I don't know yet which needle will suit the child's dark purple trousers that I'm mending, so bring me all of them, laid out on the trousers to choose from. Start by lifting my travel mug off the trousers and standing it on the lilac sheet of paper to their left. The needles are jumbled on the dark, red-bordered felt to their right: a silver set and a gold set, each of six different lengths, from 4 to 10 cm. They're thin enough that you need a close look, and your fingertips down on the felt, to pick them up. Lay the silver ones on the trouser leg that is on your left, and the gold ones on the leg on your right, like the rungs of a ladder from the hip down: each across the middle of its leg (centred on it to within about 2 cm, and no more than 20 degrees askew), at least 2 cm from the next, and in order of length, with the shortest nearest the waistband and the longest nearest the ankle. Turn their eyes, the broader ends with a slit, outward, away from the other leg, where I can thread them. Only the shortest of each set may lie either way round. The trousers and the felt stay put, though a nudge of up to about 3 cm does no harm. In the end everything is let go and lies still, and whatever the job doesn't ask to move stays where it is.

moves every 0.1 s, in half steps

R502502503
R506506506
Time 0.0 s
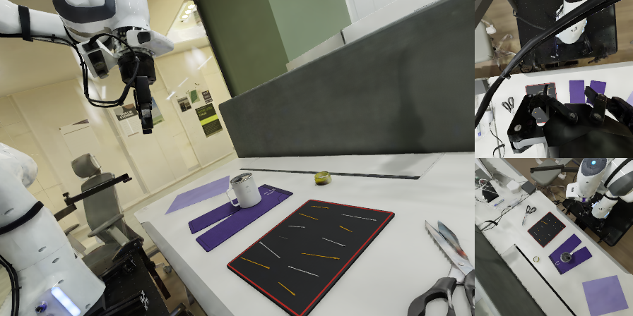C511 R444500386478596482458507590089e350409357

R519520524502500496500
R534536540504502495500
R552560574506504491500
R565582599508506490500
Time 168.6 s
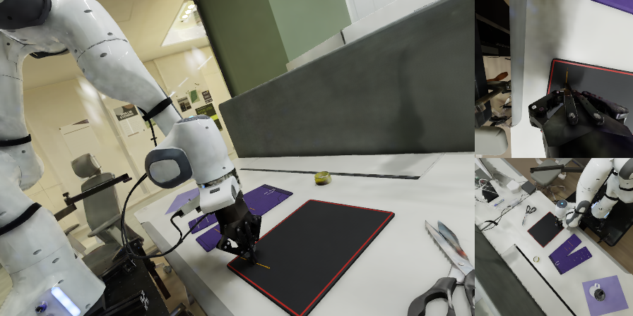C511 R473588374501600500574500567001e420425379

R497442511
R492434517
R484432524
R478444518
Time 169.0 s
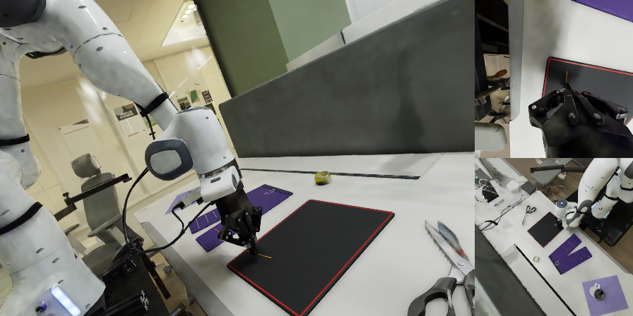C511 R476584376502600499573499568001e417423381

R473456509
R471468502
R471474499
R473476498
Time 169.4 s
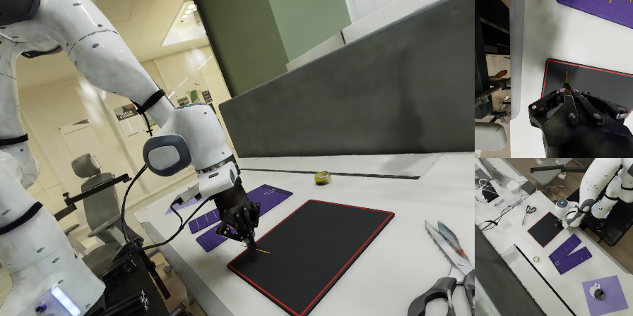C511 R475582377502600499573499568001e415421381

R474476500
R479476501
R486478504
R493484504
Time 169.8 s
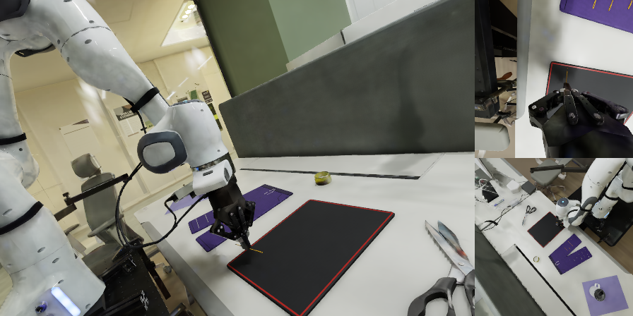C511 R472579377500600499574500567001e412419380

R499492503
hold
R503504498
R503506498
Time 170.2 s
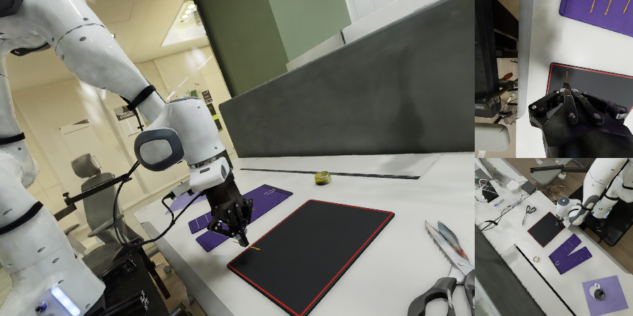C511 R472578377500600500574500567001e410418379

R503506498
R503506498
R503506498
R503506498
R503506498
R503506498
R504506500
R506504499
R507502500
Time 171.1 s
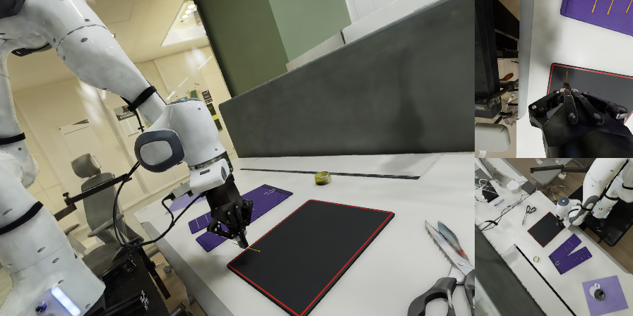C511 R471579377500600500574501567001e411418380

R507500500
R507500500
R504500500
hold
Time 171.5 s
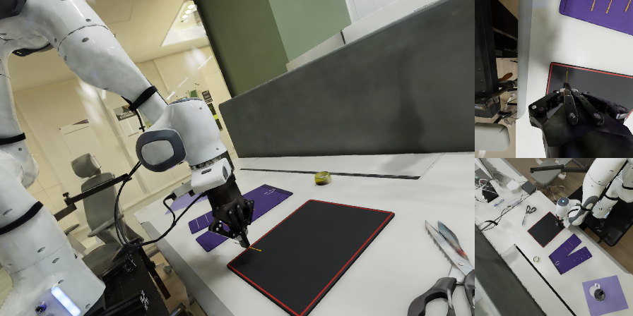C511 R472579377500600500574500567001e411419380

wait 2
R499500505
R496500509
R485500537500504500500
R474500565500506500500
R450500606500512500500
